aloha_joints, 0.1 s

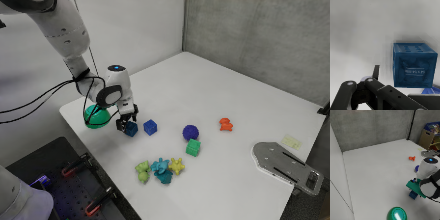R joints 28 41 -7 -130 19 169 77, 473 150 50, 0 -2 -100, 95 31 -1, 88. Camera 177 -394 723, 52 51 -68, 70 -72 0
[0.493, 0.714, -0.119, -2.272, 0.326, 2.953, 1.345, 1.00]

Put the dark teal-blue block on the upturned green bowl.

[0.452, 0.769, -0.081, -2.232, 0.340, 2.980, 1.332, 0.99]
